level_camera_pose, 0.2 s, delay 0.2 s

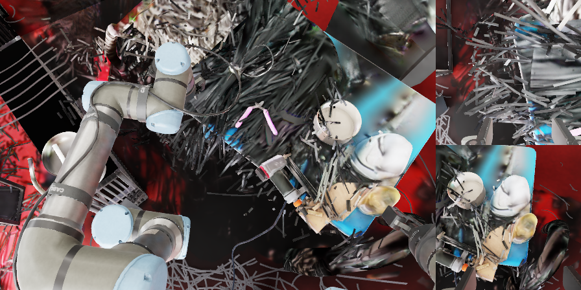R 417 778 81, 24 87 42, 86 1 -52, 87. L -95 990 458, 1 99 13, 77 -9 63, 62. Camera 1697, 0 95 31, 100 0 0
R604694270524587542586501448087 L476747364501599513577491563062

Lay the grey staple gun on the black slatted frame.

L513757353503600507580493560062
